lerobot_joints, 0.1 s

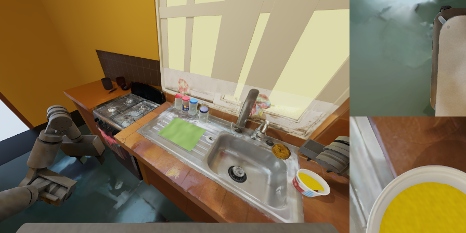R joints 133 -45 51 114 24 -122 -92, 367 -645 320, 27 -55 -79, -86 -50 5, 56. L joints -128 -79 115 -112 -39 139 -44, 402 401 292, -2 -2 -100, -2 -100 2, 82. Torso joints 59. Base. Camera 71 2 809, 80 0 -60, 0 -100 0
{"right_j1.pos": 133.2, "right_j2.pos": -44.6, "right_j3.pos": 51.3, "right_j4.pos": 114.3, "right_j5.pos": 23.7, "right_j6.pos": -122.4, "right_j7.pos": -92.4, "right_grip.pos": 68, "left_j1.pos": -128.4, "left_j2.pos": -79.1, "left_j3.pos": 114.5, "left_j4.pos": -112.2, "left_j5.pos": -39.2, "left_j6.pos": 139.1, "left_j7.pos": -43.7, "left_grip.pos": 100, "t1.pos": 59.0, "forward.pos": 0.0, "left.pos": 0.0, "turn_left.pos": 0.0}

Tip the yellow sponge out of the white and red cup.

{"right_j1.pos": 130.1, "right_j2.pos": -50.2, "right_j3.pos": 38.9, "right_j4.pos": 108.6, "right_j5.pos": 6.3, "right_j6.pos": -123.7, "right_j7.pos": -79.3, "right_grip.pos": 42, "left_j1.pos": -128.4, "left_j2.pos": -79.1, "left_j3.pos": 114.5, "left_j4.pos": -112.2, "left_j5.pos": -39.2, "left_j6.pos": 139.1, "left_j7.pos": -43.7, "left_grip.pos": 100, "t1.pos": 59.0, "forward.pos": 0.0, "left.pos": 0.0, "turn_left.pos": 0.0}
